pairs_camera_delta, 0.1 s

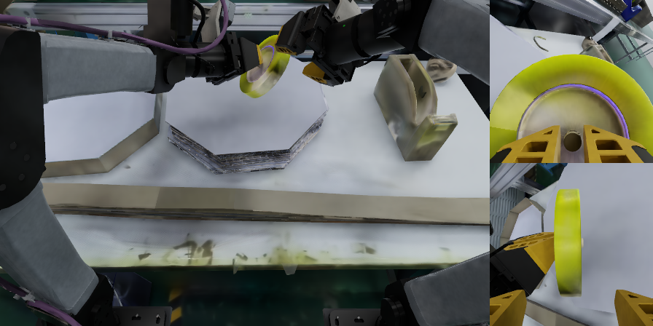R 87 -178 526, -55 -6 83, 75 40 53, 59. L 18 -196 591, 80 -19 57, 57 -5 -82, 11. Camera 551, 0 -61 -80

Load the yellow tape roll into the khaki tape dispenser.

R: grip=-1 | L: position x=+0 y=+2 z=+3 rotation rx=-0.5 ry=-0.4 rz=+0.1 grip=-11
